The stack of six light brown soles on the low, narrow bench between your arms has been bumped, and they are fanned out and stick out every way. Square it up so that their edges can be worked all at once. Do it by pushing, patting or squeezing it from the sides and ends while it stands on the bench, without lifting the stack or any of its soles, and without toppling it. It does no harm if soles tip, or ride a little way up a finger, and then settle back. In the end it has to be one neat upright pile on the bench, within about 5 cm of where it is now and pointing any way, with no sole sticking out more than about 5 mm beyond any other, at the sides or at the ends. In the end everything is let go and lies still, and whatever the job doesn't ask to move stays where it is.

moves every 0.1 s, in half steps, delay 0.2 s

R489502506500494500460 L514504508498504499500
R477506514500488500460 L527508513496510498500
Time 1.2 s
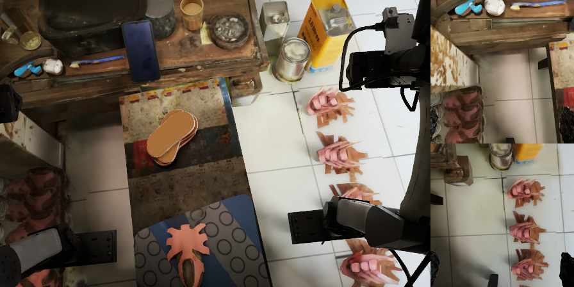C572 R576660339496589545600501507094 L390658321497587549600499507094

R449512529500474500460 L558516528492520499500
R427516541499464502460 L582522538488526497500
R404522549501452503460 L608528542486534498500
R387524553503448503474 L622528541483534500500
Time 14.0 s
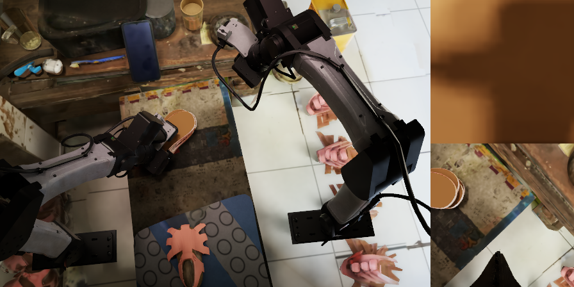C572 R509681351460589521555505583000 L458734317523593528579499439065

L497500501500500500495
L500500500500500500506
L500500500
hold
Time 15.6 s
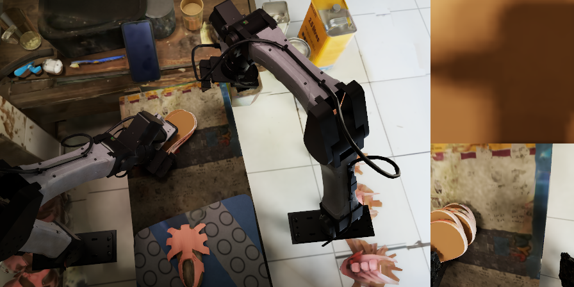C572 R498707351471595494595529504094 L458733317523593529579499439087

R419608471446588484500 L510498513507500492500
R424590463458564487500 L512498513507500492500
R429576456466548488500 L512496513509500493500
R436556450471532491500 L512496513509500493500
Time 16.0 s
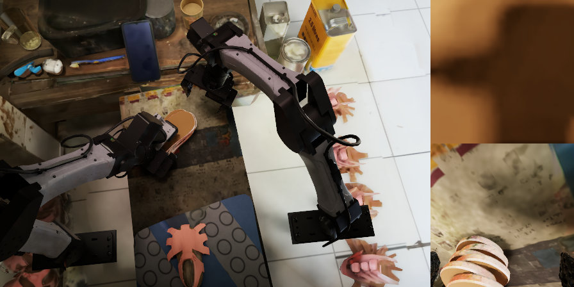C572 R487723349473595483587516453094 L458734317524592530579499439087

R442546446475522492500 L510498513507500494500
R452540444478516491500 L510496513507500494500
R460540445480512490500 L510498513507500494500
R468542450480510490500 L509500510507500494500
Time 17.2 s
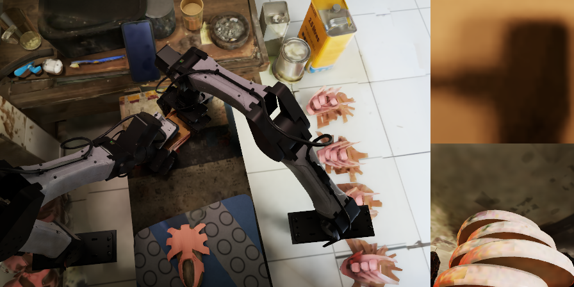C572 R471730336475594477578505437094 L460733320529589535579499439087

R500536478486502492500 L499504497
R502530479488502493500 L499504497
R504518484491502496500
R506504491494500498500
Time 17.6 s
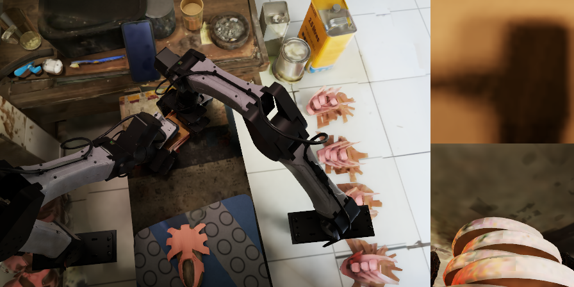C572 R471733335476594474577503437094 L460733320529589535579499439087

R505504493
R507504494
R506502496
R506502496
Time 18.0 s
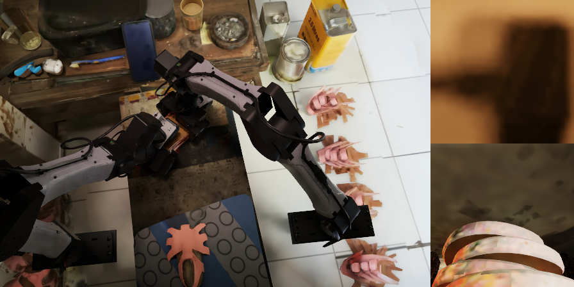C572 R470734334476593472577501436094 L460733320529589535579499439087

R505502498
R505502498
R504502500
R504502500
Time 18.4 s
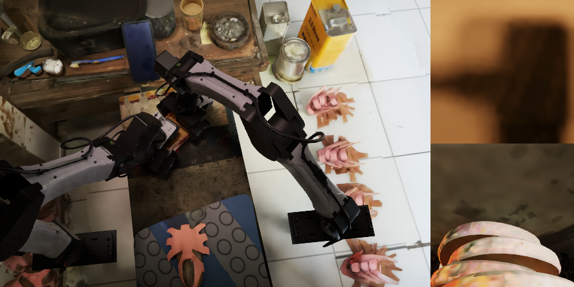C572 R471734334476593471577500436094 L461733320529589535579498439087

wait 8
R503502499501500498495 L500500500500500500495
R503502499501500498495 L500500500500500500495
R503502499499500497492 L500500500500500500492
R502502501501500498492 L500500500500500500492
R502502501501500498492 L500500500500500500492
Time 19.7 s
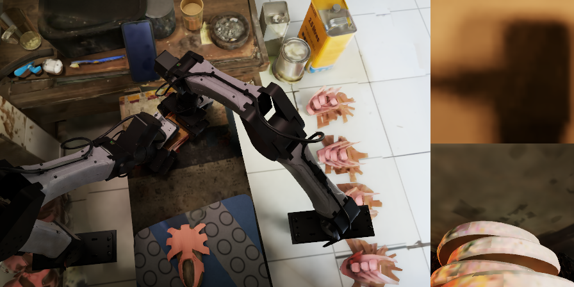C572 R471734334476593471577500436088 L460733320529589535579498439082

R502502501501500498492 L500500500500500500492
R502502501500502500492 L500500500500500500492
R500502500500502500492 L500500500500500500492
R500502500500500500492 L500500500500500500492
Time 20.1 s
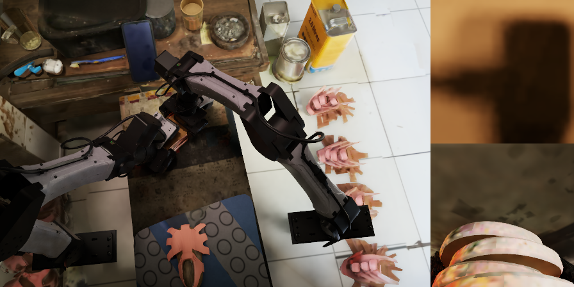C572 R471734334477593471577500436077 L461733320529589535579498439070

R502502501500500500492 L500500500502500501492
R501500498500500500492 L499500502502500501495
R501502498498500499493 L499500502502500501495
R501500498498500499495 L499500502502500501506
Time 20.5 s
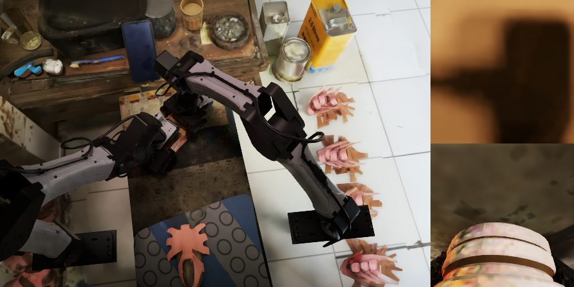C572 R471734334477593471577500436070 L461734319529589534579498438066

R501502498498500499495
R503502499500500500506
hold
hold
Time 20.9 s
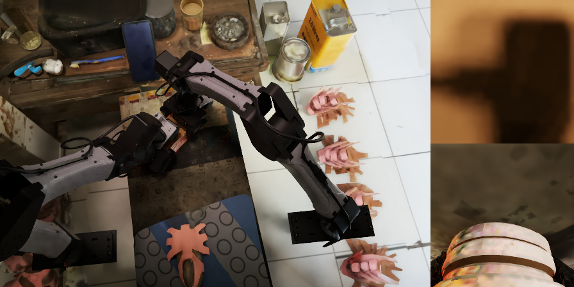C572 R471734334477593471577500436070 L461734319529589534579498438066

hold
R503502499500500500517 L500498500500500500516
R503502499500500500517 L500498500500500500516
R500502500500500500511 L500498500500500500510
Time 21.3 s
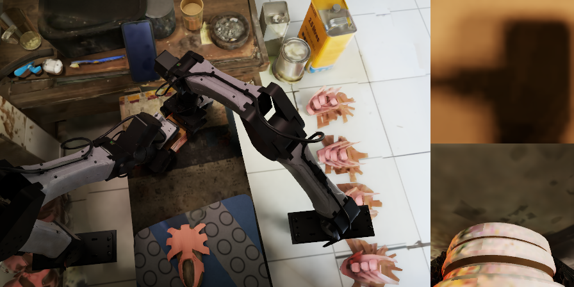C572 R471734334476593471577500436073 L461734319529589534579498438068

R498502506
R498502506
R498502506
R506500517502504501500 L490502487496500505500
R516500530502508501500 L478504474490500509500
R523500540502512501500 L468500461487500510500
R531500551503514499500 L458496448487500512500
R540500562503518499500 L449496434487500512500
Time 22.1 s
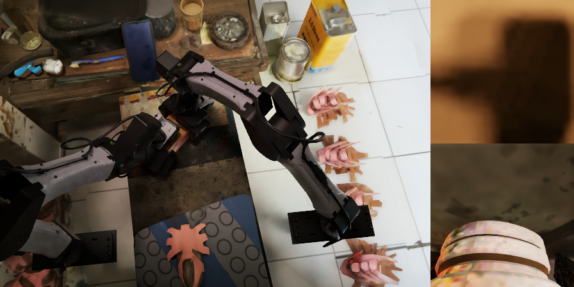C572 R472734333476592470577499436086 L460734319529589534579498438081

R544500566503520497500 L444494430487500512500
R543500563503518497500 L446496431487500510500
R540500560503518497500 L448496436489500511500
R536500549503516497500 L456500443490500509500
